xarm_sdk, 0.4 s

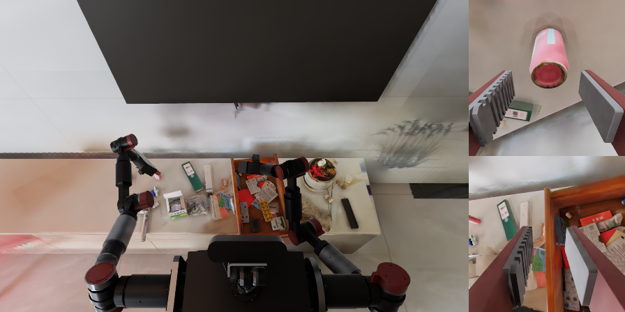R 494 -25 283, 55 33 -77, 8 -94 -34, 23. L 611 447 73, 18 -29 -94, 73 68 -7, 49. Camera -102 19 1236, 57 1 -82, 0 -100 -1
right.set_servo_cartesian([493.9, -25.5, 283.2, -156.1, -32.5, -8.5])
right.set_gripper_position(281)
left.set_servo_cartesian([611.0, 447.3, 73.3, -175.7, 19.3, 134.6])
left.set_gripper_position(599)

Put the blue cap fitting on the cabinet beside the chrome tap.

right.set_gripper_position(256)
left.set_servo_cartesian([610.0, 449.4, 94.6, -175.7, 19.2, 134.7])
left.set_gripper_position(545)
